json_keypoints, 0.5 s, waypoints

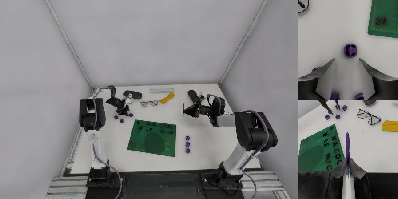R 371 -156 135, 37 92 -10, 86 -38 -33, 6. L 427 233 43, 2 -71 -71, -100 1 -3, 45. Camera -115 52 825, 64 3 -76, 1 -100 -3
{"right": {"points": [326.3, -267.1, 146.6, 359.4, -151.2, 139.4, 382.2, -161.3, 130.7]}, "left": {"points": [425.2, 317.6, 128.0, 394.8, 233.2, 41.9, 459.7, 232.6, 44.1]}}

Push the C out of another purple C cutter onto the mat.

{"right": {"points": [326.3, -267.1, 146.7, 362.2, -152.4, 138.5, 379.4, -160.1, 131.9]}, "left": {"points": [421.2, 313.4, 111.9, 388.1, 222.4, 33.9, 453.6, 221.9, 34.2]}}
